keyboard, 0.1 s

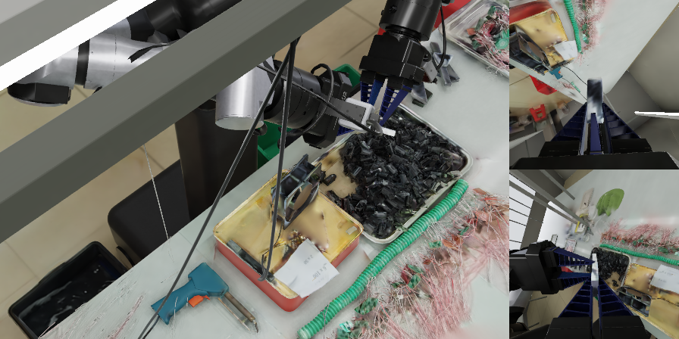R 176 825 676, 74 62 25, -29 63 -73, 10. L 202 837 689, -28 63 -73, 61 -47 -64, 30. Camera 1227, 0 82 58, 100 0 0

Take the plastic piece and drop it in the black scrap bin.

R> s1 x10 L> z30
